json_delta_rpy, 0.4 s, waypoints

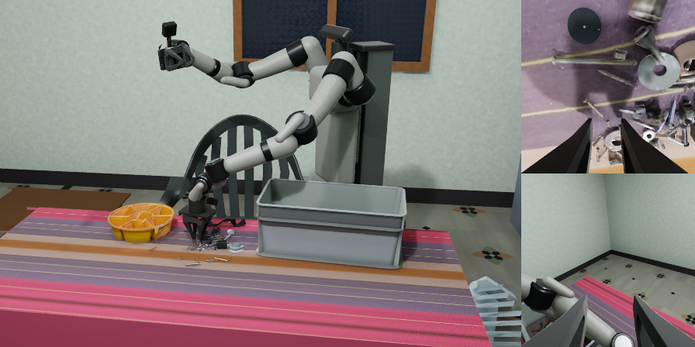R 529 43 560, -25 97 3, 96 25 -10, 37. L 546 162 21, 2 0 -100, -75 66 -2, 23. Camera 922 1757 829, -33 -88 -34, -94 35 0

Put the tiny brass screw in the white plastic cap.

{"right": {"position": {"x": 0.8, "y": -0.7, "z": -0.2}, "rotation": {"roll": 0.1, "pitch": 0.3, "yaw": 0.2}, "grip": 0.43}, "left": {"position": {"x": 1.5, "y": -0.4, "z": 3.5}, "rotation": {"roll": 0.2, "pitch": -0.1, "yaw": 3.2}, "grip": 0.22}}
